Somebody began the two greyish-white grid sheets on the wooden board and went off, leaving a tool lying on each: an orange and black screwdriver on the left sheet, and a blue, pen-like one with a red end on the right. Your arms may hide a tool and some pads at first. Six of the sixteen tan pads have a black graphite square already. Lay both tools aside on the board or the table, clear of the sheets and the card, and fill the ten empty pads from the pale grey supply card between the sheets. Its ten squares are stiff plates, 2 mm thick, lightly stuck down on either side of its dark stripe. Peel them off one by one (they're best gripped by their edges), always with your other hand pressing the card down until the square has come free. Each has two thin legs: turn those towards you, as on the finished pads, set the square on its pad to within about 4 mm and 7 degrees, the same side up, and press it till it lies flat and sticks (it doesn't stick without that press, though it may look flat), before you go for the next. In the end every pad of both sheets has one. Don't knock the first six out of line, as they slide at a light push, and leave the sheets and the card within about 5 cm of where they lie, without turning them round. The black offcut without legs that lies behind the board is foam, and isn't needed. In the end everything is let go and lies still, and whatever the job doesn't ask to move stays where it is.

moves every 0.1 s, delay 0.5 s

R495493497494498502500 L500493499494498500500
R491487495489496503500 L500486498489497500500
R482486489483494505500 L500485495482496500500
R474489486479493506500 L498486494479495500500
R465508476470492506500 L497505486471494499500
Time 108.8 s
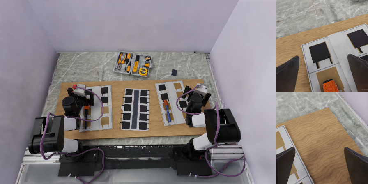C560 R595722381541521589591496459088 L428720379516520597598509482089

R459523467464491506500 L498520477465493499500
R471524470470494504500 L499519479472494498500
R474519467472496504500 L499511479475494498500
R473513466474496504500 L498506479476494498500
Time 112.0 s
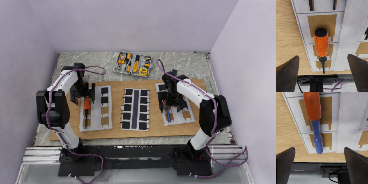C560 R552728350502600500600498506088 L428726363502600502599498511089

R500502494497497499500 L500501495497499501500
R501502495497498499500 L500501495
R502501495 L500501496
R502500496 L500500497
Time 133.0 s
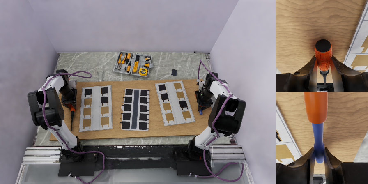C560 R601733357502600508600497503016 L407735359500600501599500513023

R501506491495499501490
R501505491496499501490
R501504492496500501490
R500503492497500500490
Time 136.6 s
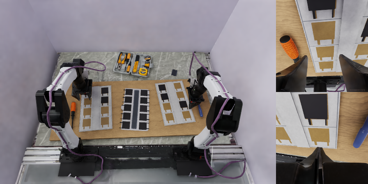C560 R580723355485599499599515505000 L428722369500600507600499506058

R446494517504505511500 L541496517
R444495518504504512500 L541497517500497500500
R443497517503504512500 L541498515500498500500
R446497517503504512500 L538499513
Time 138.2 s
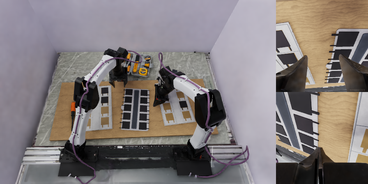C560 R527726360457590499590543499000 L480723394504599513600495501058

R475501504501501517500 L511501500
R473501504501500514500 L507507496498501502500
R472502504501499511500 L505512493497501503500
R472503503501499508500 L503514492497500503500
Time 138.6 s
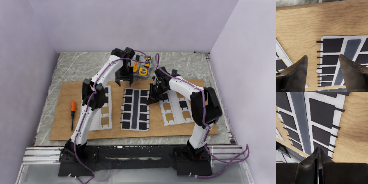C560 R519727363448585501585552498000 L486724395504599513600495501058

R474503501501499507500 L503515492497500503500
R478501502502499506500 L504514494497500502500
R481500503502499506500 L505510498
R482501502501499505500 L506510499500501501500
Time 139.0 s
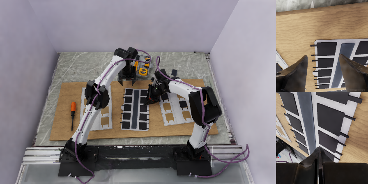C560 R514729363440580502580560495000 L489725397504599513600496499058

R482502502501499505500 L506512499
R481502501501499505500 L506513498499501501500
R483500502502499505500 L505513498
R485498503502499505500 L504511498
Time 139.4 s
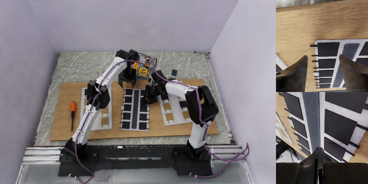C560 R510731363438579502579562496000 L489728394502600509600498499058

R488497503502500504500 L503509498
R489498503502500504500 L503507498
R489498503502499504500 L503506498
R490498503502499504500 L503505498
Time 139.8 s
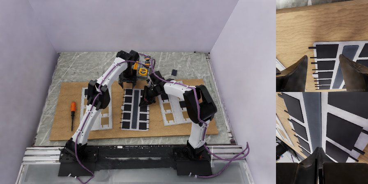C560 R508732363438578501578562496000 L490730394502600509600498498058

R491498502502499503500 L503504499
R494498501 L502503499
R496497501
R498498500
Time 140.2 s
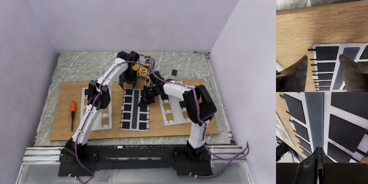C560 R507732363437578502578563495000 L490731394502600509600498498058

hold
hold
hold
hold
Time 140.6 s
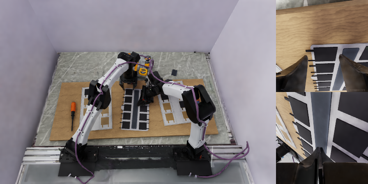C560 R505732363436577503577564497000 L491732394502600508600499497058

hold
hold
hold
R498503501499500503500 L502502494498500501500
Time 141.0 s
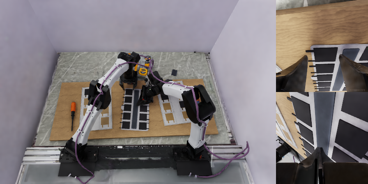C560 R505732364435576503576565497000 L491733394501600508600499497058

R496506503499500505500 L504504489497500502500
R495508504500500507500 L505506486496499502500
R497509504500500506500 L505506484495500502500
R500508504500501504500 L502507486495500502500
R501507505501501503500 L500505490497500502500
R503507504 L498506492497500502500
R505509503 L498507492497500502500
R506510503 L499506494
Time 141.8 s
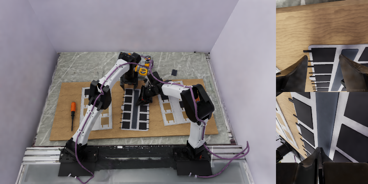C560 R503733364432574502573568498000 L492734392500600507600500498058

R506510503 L498507494
R507510503 L498507494
R508510503 L498507494497500502500
R508510502 L498507494497500502500
